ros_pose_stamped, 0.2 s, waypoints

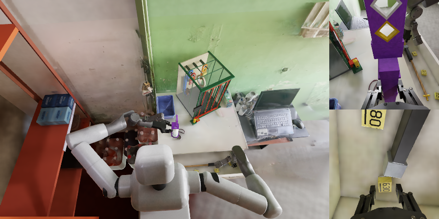R 187 -520 -86, 5 -17 -98, 95 30 0, 39. L 361 -79 200, -6 -91 -42, -100 7 -1, 30. Camera -133 -25 1241, 52 -1 -85, -5 -100 -1
right_pose: {position: {x: 0.1873, y: -0.5202, z: -0.0861}, orientation: {x: 0.588, y: 0.803, z: -0.056, w: 0.072}}
right_gripper: {position: 0.0392}
left_pose: {position: {x: 0.3609, y: -0.0792, z: 0.2002}, orientation: {x: 0.574, y: -0.617, z: 0.370, w: 0.392}}
left_gripper: {position: 0.0298}

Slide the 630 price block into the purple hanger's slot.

right_pose: {position: {x: 0.1873, y: -0.5211, z: -0.0917}, orientation: {x: 0.591, y: 0.802, z: -0.053, w: 0.071}}
right_gripper: {position: 0.0385}
left_pose: {position: {x: 0.3609, y: -0.0792, z: 0.2004}, orientation: {x: 0.573, y: -0.617, z: 0.370, w: 0.393}}
left_gripper: {position: 0.0000}
